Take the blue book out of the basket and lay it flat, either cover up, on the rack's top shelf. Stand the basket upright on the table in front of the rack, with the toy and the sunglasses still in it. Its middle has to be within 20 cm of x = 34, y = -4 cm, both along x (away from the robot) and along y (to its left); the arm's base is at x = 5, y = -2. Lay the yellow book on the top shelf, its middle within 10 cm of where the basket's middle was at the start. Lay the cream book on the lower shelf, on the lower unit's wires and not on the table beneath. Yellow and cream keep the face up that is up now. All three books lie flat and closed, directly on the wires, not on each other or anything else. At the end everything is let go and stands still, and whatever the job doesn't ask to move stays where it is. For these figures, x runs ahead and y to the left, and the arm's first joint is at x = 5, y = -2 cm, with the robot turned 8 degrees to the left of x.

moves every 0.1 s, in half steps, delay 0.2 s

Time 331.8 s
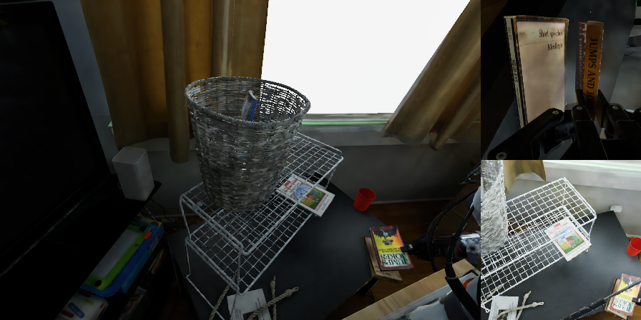C537 R665693374417553518448415511015e669551344

R502506502
R500506502
R500506500
R502504500
R502504502
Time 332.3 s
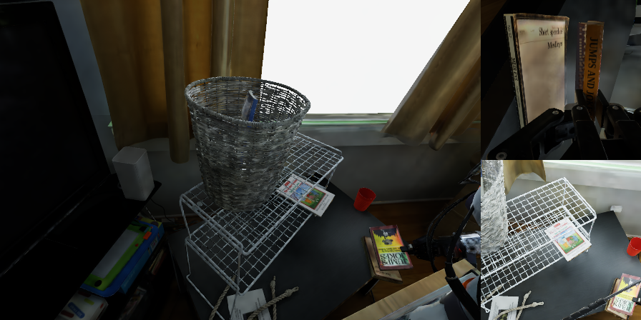C537 R665693375417553518448415511015e668551344

R504502502
hold
hold
hold
hold
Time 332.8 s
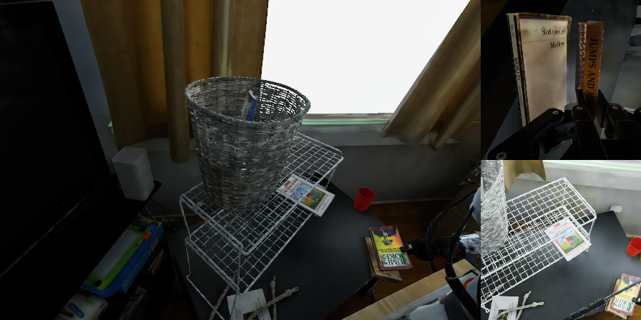C537 R665694375417553518448415511015e668552344

hold
R497452510508508503490
R496408520516516503490
R496364528524522504490
R493328530528526504490
R493354517522520504490
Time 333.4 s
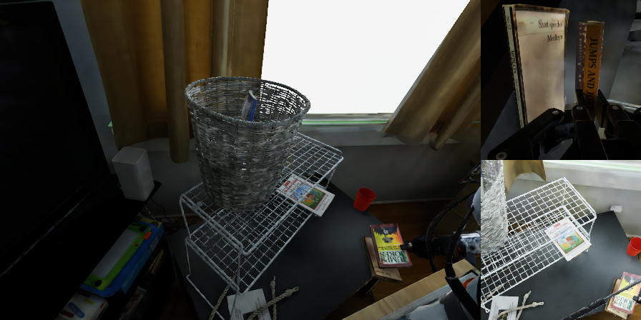C537 R666691377418552523448415510015e668549344

R485348515522520504490
R477346516524522504490
R462338519526522506490
R454330518526522506490
R441332513524520506490
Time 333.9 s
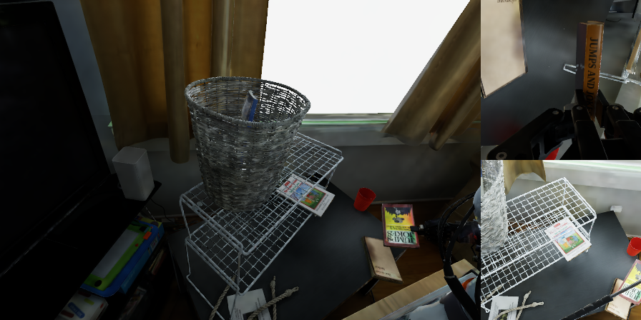C537 R667666383422547541450413504015e667528340

R431334510522518506490
R413344503518516505490
R402350498513512507490
R388360493509510507490
R377366488507506507490
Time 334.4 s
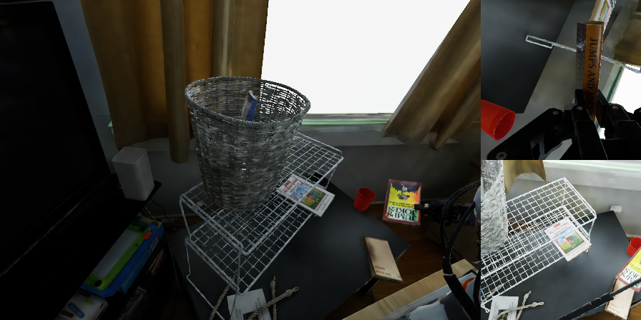C537 R659642388425539554453412499015e661508334

R365376483504502504490
R393408481
R389414481500500502490
R385416480
R371410479496500502490
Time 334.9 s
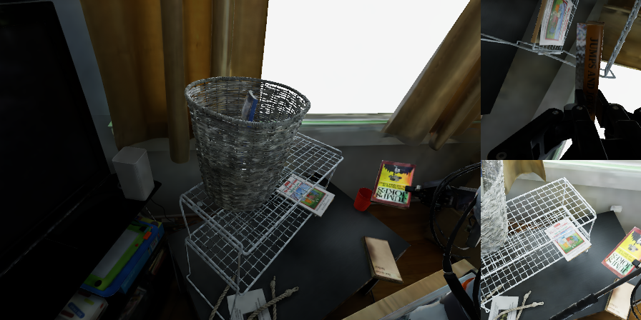C537 R640624388424533556458409496015e650492327

R362404476494500501490
R358400476492498501490
R358400476490498501490
R360402476488498499490
R371418481486500497490
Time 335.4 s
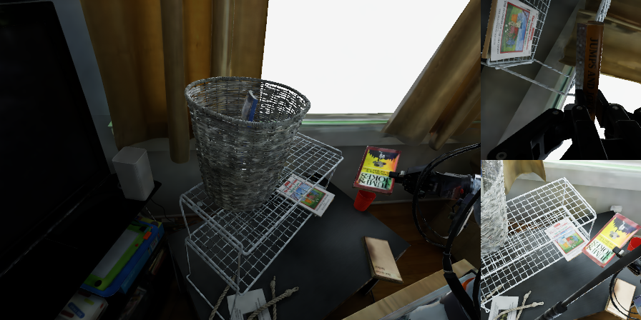C537 R621610388422528556462408494015e638481320

R385434486486498495490
R405452488486498495490
R412466501484498495490
R415478511481498492490
R423486514481498492490
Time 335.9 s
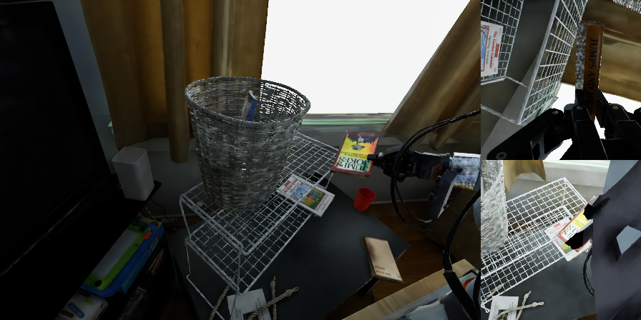C537 R598596390420529553464407497015e620472307

R422494524479496490490
R425502532479494490490
R432506540479494490490
R434512551477494490490
R437520559477494488490
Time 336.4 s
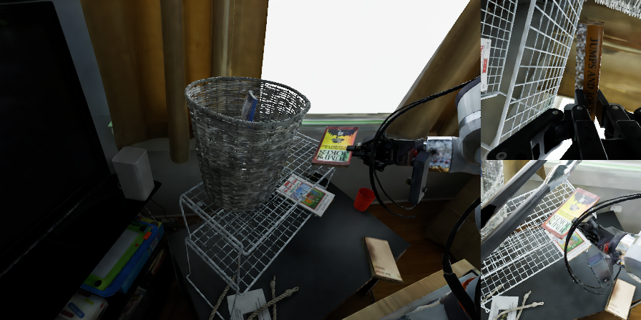C537 R584594396420536547461408503015e613471304

R436528567475494488490
R454528550479496490490
R453532552479494492490
R453534554479494490490
R451536558479494488490
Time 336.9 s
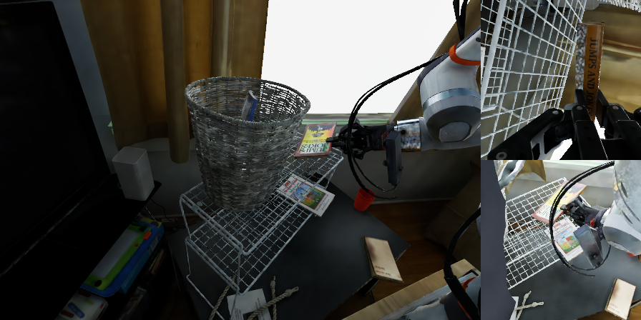C537 R573595406420544540456411511015e612472310

R456532546481492488490
R461540535485494491490
R470544522487496493490
R479548514489496493490
R483546511491498493490
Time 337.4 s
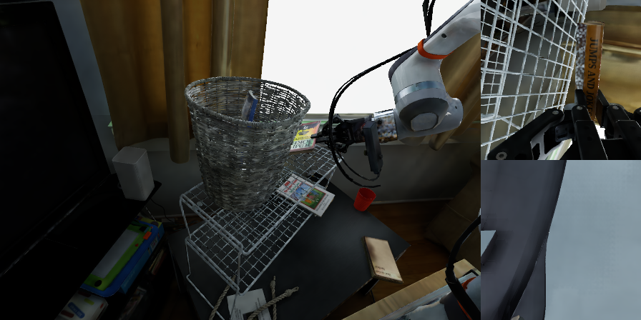C537 R565599414420549535454413516015e612475318

R485538509493498493490
R485532509495498494490
R485526507497498494490
R487524507497498494490
R487524507497498494490
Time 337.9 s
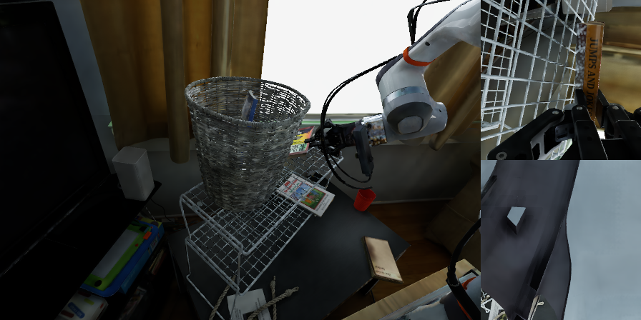C537 R562605416420550532454413519015e613478324

R490522505497498494490
R492518503499500494490
R494514501499500494490
R496510500499500492490
R498506500501500492490
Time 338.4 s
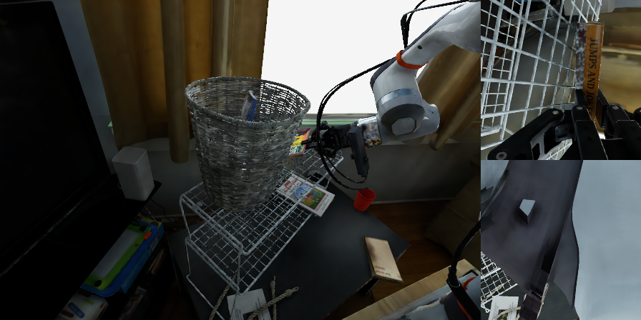C537 R560607417419550531453414519015e613479327

R498506500501500494490
R498504498
R498504498
hold
hold
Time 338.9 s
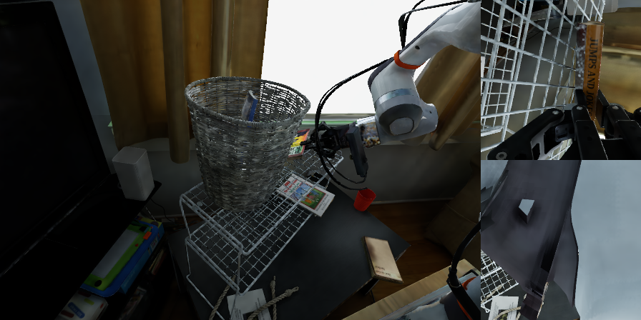C537 R560608417420552531451415519015e613480328

hold
R504498500
R504498500
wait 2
R502498500500500500540
R502498500500500500540
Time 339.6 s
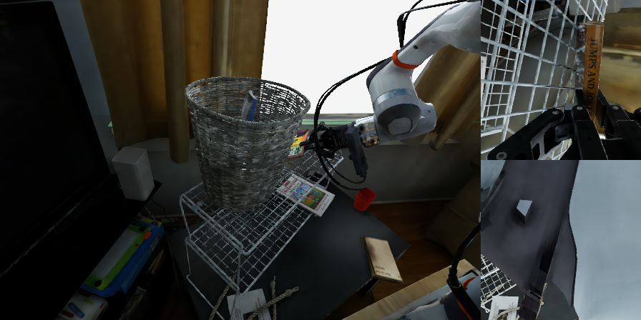C537 R559609417421553531451415519015e613480328

R500498500500500500540
R498498500500500500540
R496498500500500500540
R496498500500500500540
R515496493500500500535
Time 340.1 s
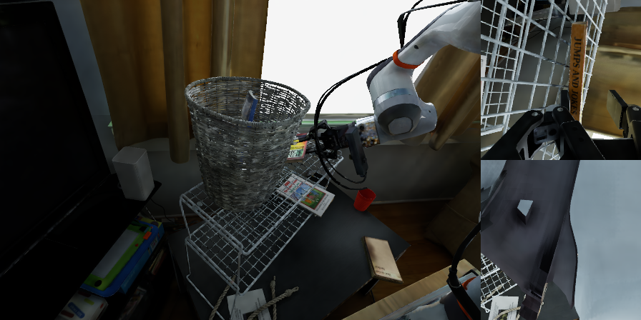C537 R560608418421553531451415519054e613479327

R533494485500500500525
R550494476500500498515
R561492463500500498505
R565492443501506492500
R566488427503514488500
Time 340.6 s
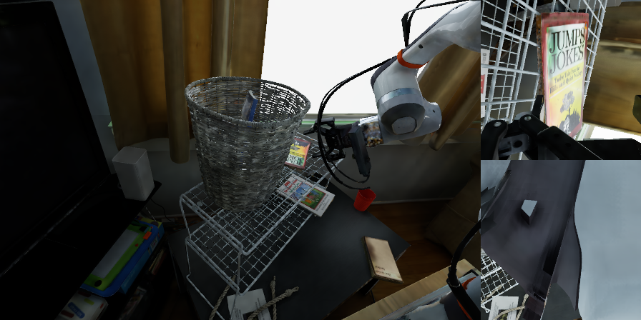C537 R565608418422553534451415520088e613478325

R566486413505522482500
R568484407508532477500
R551484420508524481500
R553488420508522481500
R557492422507520483500
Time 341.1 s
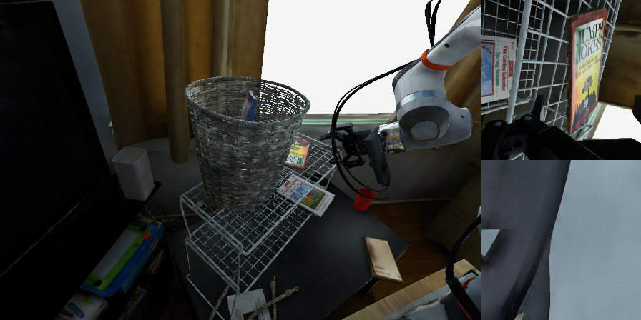C537 R576607410432558545448419525088e612474316

R550498436505516484500
R558504437507510489500
R567508439507506491500
R571510448508504495500
R576516450508500499500
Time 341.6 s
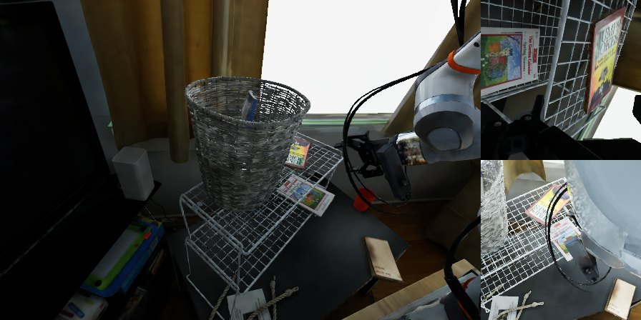C537 R587607398443562554443423529088e608470302

R576520450510494503500
R578524450508488505500
R580528451507484509500
R578534450507482511500
R576540452507482511500
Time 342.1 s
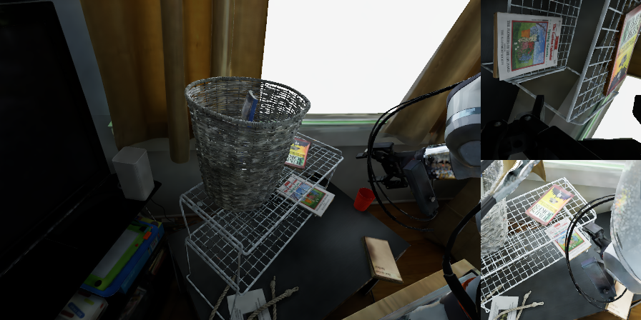C537 R602610392445561557441423526088e611470301

R553536464505486508500
R555536470503484510500
R557536471503482510500
R569538468505480510500
R556532473505484508500
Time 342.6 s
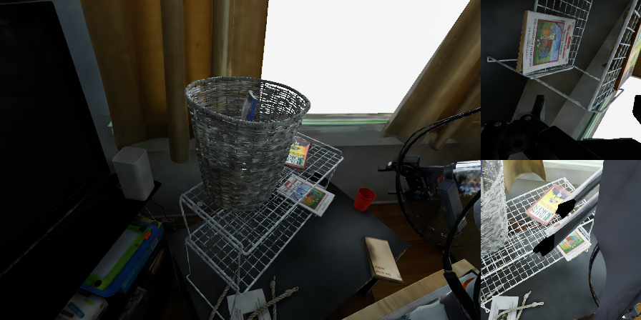C537 R616615384439557555442421519088e621472307

R561536469505484510500
R561538465505482510500
R569540462505482512500
R557534469505484510500
R561536465505484510500
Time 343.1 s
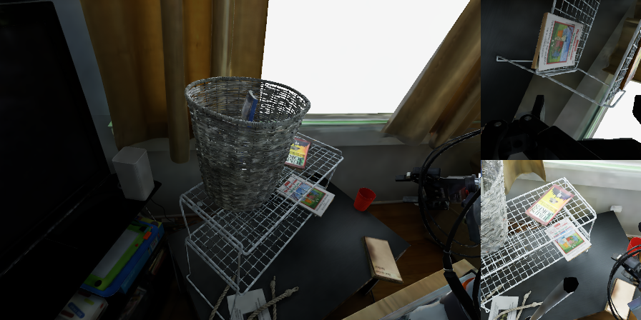C537 R629619379434554552443419512088e632476313

R561538461505482510500
R572540458505480512500
R557534465503484510500
R559538463503484510500
R559542461503482510500
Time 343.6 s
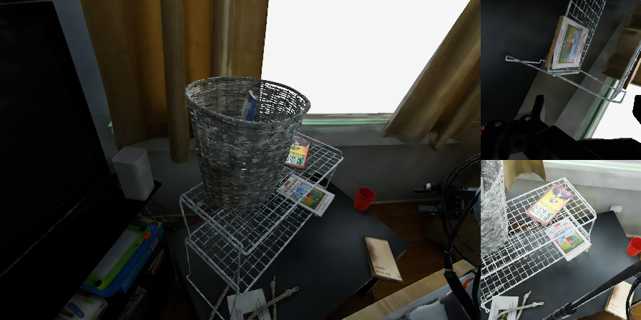C537 R641624374430551550445417507088e642482317

R568546458503480510500
R572556458501480510500
R574568458501478510500
R561568461499480508500
R551580468497480508500
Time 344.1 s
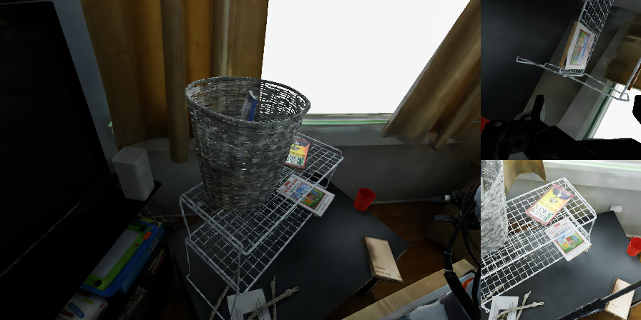C537 R654630370426549546446416502088e653490321

R545588472494480505500
R534582475494480503500
R528588480492480501500
R521596486490480499500
R517600487488482497500
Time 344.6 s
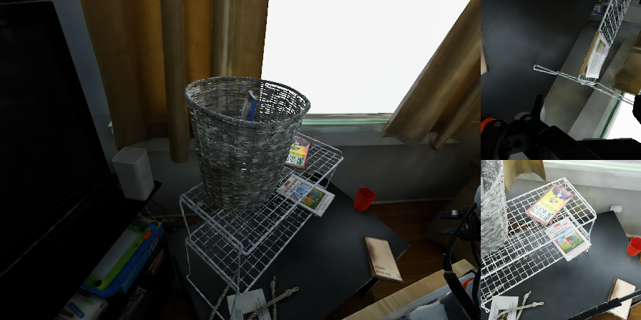C537 R664644367423550539446416499088e663503327

R511608493485482493500
R504616496483480491500
R502620498481480490500
R500594496483484493500
R500596496483486493500
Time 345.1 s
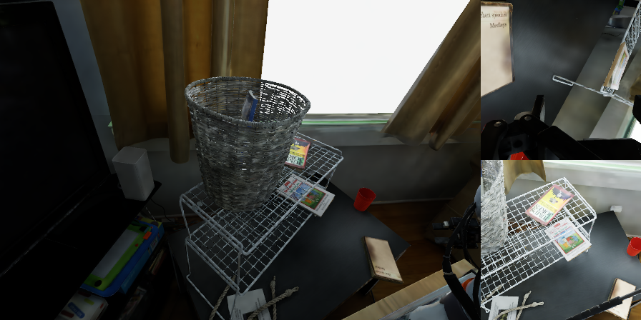C537 R667658368423554533442418500088e667514332

R504598496481486492500
R506606499479486490500
R504588496481488492500
R502594496479488492500
R504600496479488490500
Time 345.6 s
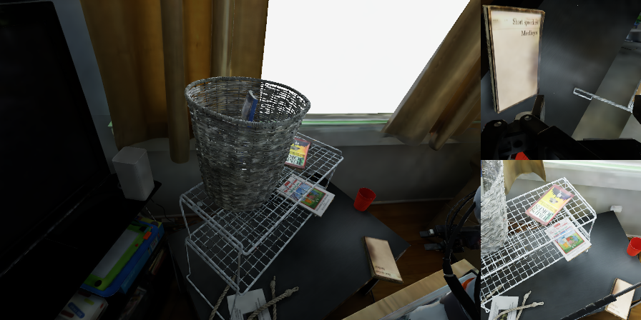C537 R668673371425560526438422501088e668525338

R506606497477488490500
R505592492479488492500
R503586492481488492500
R505578490483488493500
R505570488483490493500
